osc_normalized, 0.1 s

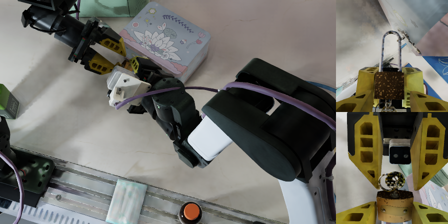R 260 116 71, 61 77 -19, 65 -35 67, 29. L 268 143 84, -11 -91 -40, 66 -37 65, 32. Camera -92 -70 701, 40 11 -91, 28 -96 0

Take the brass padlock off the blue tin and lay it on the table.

[-0.003, 0.001, 0.001, 0.000, 0.000, 0.000, 1.00, 0.001, -0.002, 0.001, 0.000, 0.000, 0.000, 0.32]
